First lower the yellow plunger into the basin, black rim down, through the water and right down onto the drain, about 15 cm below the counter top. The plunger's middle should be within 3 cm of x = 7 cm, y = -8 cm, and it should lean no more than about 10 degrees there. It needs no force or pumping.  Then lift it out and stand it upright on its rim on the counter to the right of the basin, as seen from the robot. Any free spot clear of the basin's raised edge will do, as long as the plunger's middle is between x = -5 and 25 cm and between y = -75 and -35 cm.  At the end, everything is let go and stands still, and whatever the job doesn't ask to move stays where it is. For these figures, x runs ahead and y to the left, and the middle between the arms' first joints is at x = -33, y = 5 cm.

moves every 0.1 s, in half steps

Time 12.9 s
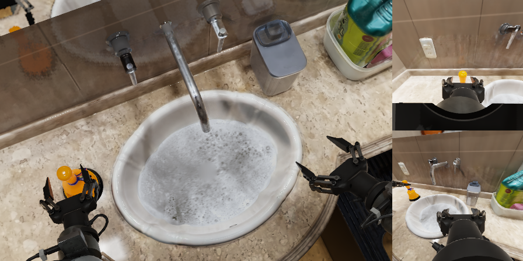C573 R561745317448556564577499563090e633680185 L428751305464547581592501540075e385692191

L503492503
L503494503
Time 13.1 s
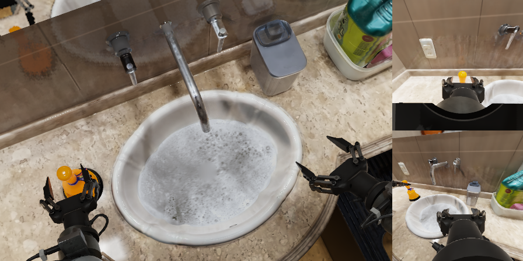C573 R561745317448556564577499563090e633680185 L428751305464546581592501540075e385692191

L501494503
hold
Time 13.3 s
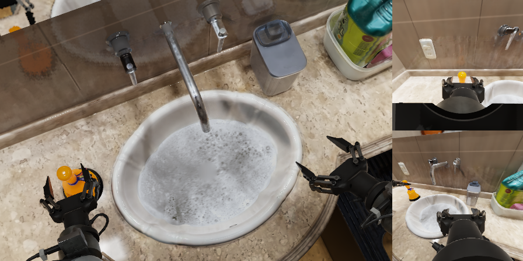C573 R561745317448556564577499563090e633680185 L429750306464546581592501540075e385692192

hold
hold
hold
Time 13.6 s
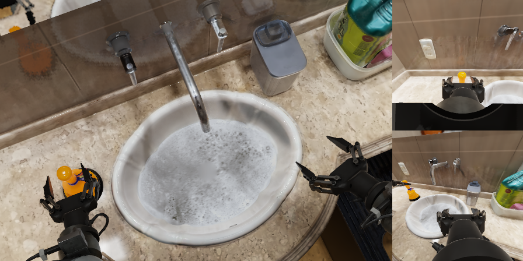C573 R561745317448556564577499563090e633680185 L429750306465546581592501540075e385692192

L499504508501500498464
L496510514501500498464
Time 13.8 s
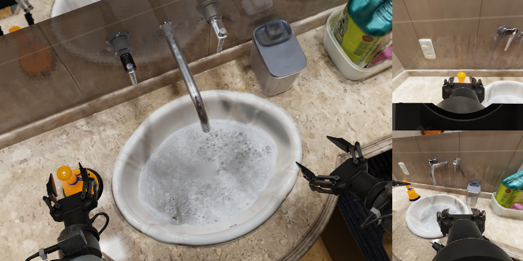C573 R561745317448556564577499563090e633680185 L429750307465546582592500539055e385692192

L493510510500500500460
L497504503499500502460
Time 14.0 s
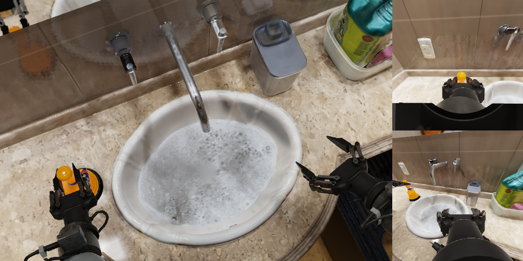C573 R561745317448556564577499563090e633680185 L429751307465546582592500539033e385692192

L497502501499500502466
L497500501500500500471
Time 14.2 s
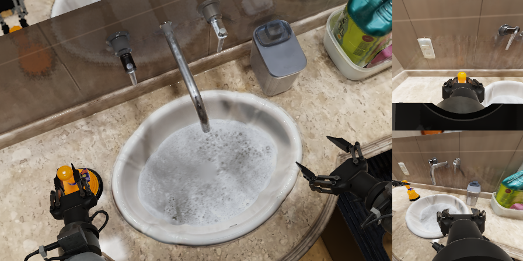C573 R561745317448556564577499563090e633680185 L429751307465546582592500539031e385692192

L497500501500500500471
L496502500499500502471
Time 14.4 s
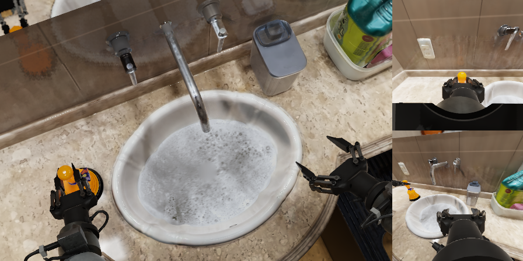C573 R561745317448556564577499563090e633680185 L429751308465546582592500539031e385692192

L506478501
L518452504
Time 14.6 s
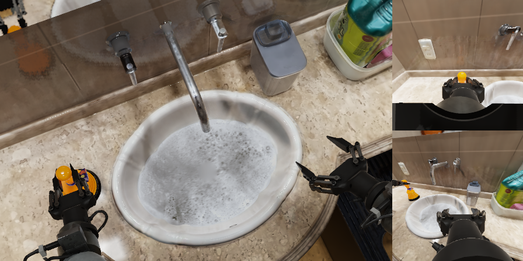C573 R561745317448556564577499563090e633680185 L429749307464546581592502540031e385692193

L529438508
L527442508
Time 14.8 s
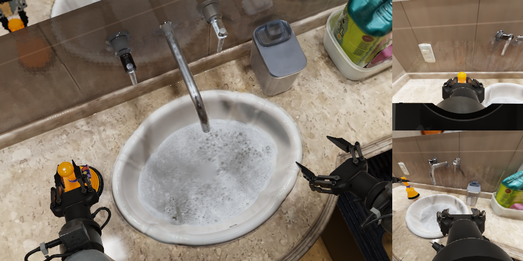C573 R561745317448556564577499563090e633680185 L431743308464546581592501539031e385691195

L518466504
L510486502e503510497
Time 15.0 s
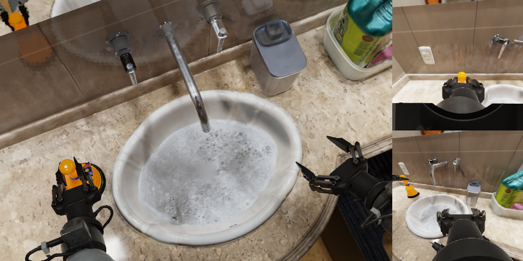C573 R561745317448556564577499563090e633680185 L432740308465546582592501539031e385692195

Le505510493
hold
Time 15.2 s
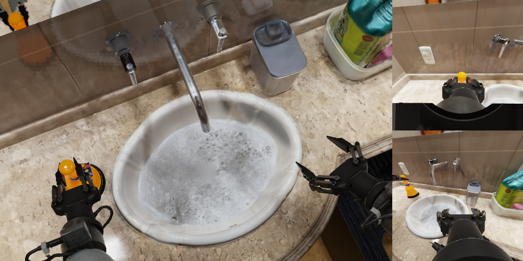C573 R561745317448556564577499563090e633680185 L432740308465546581592501539031e386692195

L504498502
L504498502
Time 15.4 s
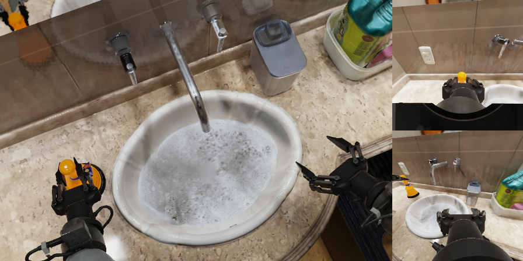C573 R561745317448556564577499563090e633680185 L432740308465546581592501539031e386692195

hold
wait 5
L523500502500504500490
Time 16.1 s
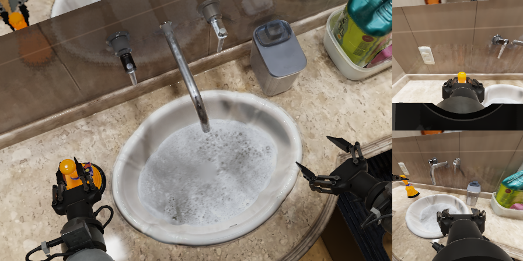C573 R561745317448556564577499563090e633680185 L433740309465546582592501539031e386693195

L544500504500510500490
L563502506499516497490
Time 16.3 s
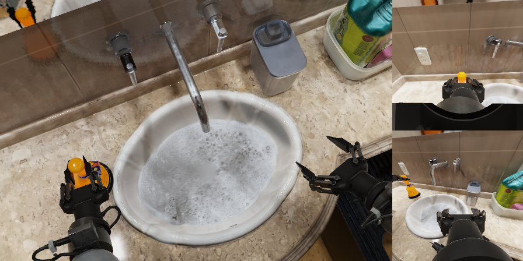C573 R561745317448556564577499563090e633680185 L439740309469546583594500534031e387694197

L568502508498520499490
L554500506500516500490
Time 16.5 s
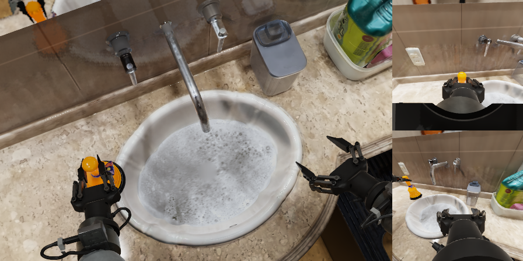C573 R561745317448556564577499563090e633680185 L446740310475546585596500528031e387696199

L552502505500516500490e512522507
L565502507500518500490e516528509
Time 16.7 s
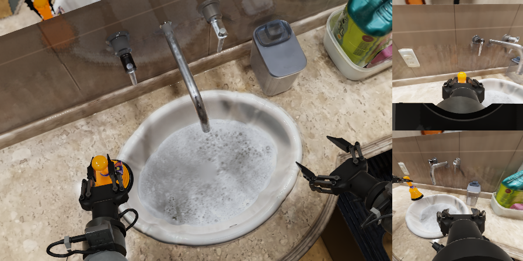C573 R561745317448556564577499563090e633680185 L452740311481546587598501521031e388697200

L554502506501514498490
L551506507500516500490
